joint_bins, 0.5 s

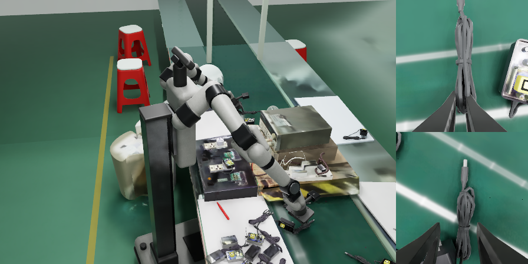R joints -40 75 -73 -69 65 11 -24, 382 -526 52, 37 9 -92, 24 -97 0, 39. L joints -39 40 -52 -43 49 6 -27, 593 385 37, 60 -24 -76, -38 -93 -1, 10. Torso joints 705. Base. Camera -473 -1369 1277, 33 76 -56, 92 -39 0

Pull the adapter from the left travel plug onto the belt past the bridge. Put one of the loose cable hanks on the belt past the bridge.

128 128 128 128 128 128 128 113 132 117 139 144 115 123 123 0 128 128 128 128
